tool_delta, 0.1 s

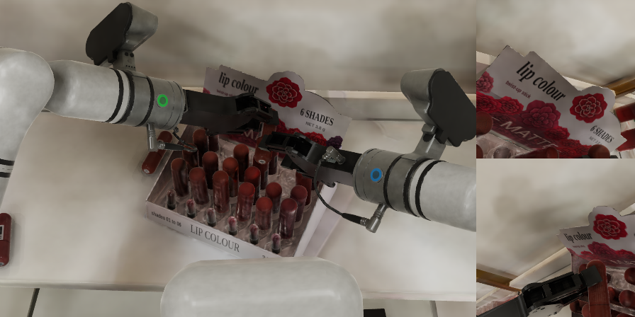R 52 594 508, -62 48 62, 63 78 2, 41. L 33 602 569, 76 55 35, 64 -74 -22, 21. Camera 722, 0 77 64, 100 0 0

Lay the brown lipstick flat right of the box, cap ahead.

R501501513500500500501 L500500500500500500488
